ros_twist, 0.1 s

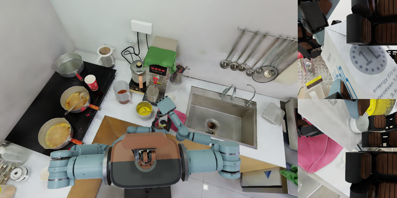R 425 -131 201, 6 -16 -99, -100 -4 -5, 10, tips -73 -83 98, -73 -109 110, -45 -105 99, -14 -82 62, 5 -92 53. L 383 -151 124, 91 -16 38, -18 -98 0, 48, tips -69 71 109, -80 135 114, -53 135 111, -12 83 62, 8 92 53. Camera -99 -3 1329, 48 -3 -88, -5 -100 1

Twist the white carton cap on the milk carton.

right_twist: {linear: {x: 0.000, y: 0.000, z: 0.000}, angular: {x: 0.07, y: 0.10, z: 0.42}}
right_gripper: {position: 0.010}
right_thumb: {thumb_x: 0.000, thumb_y: 0.000, thumb_z: 0.000}
right_index: {index_x: 0.000, index_y: 0.000, index_z: 0.000}
right_middle: {middle_x: 0.000, middle_y: 0.000, middle_z: 0.000}
right_ring: {ring_x: 0.000, ring_y: 0.000, ring_z: 0.000}
right_little: {little_x: 0.000, little_y: 0.000, little_z: 0.000}
left_twist: {linear: {x: 0.000, y: 0.000, z: 0.000}, angular: {x: 0.00, y: 0.00, z: 0.00}}
left_gripper: {position: 0.000}
left_thumb: {thumb_x: 0.009, thumb_y: 0.004, thumb_z: -0.005}
left_index: {index_x: 0.000, index_y: 0.000, index_z: 0.000}
left_middle: {middle_x: 0.000, middle_y: 0.000, middle_z: 0.000}
left_ring: {ring_x: 0.000, ring_y: 0.000, ring_z: 0.000}
left_little: {little_x: 0.000, little_y: 0.000, little_z: 0.000}
